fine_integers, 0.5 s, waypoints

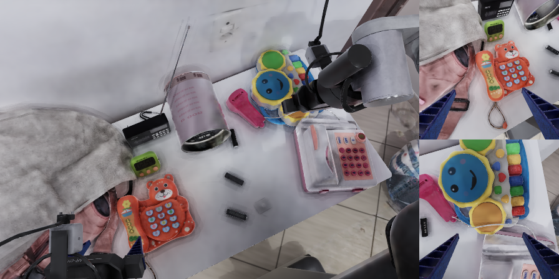R 398 -158 97, 31 -4 -95, -21 -98 -3, 103. L 290 358 132, 54 -34 -77, -36 -92 15, 103. Camera 186 199 746, 33 -15 -93, -42 -91 0
39794,-15844,9702,30811,-3429,5035,10323,28986,35755,13228,27002,-4290,9003,10340

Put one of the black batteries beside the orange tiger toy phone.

39779,-15843,9684,30818,-3450,5042,10340,34757,16853,12082,30207,-2616,6409,10340
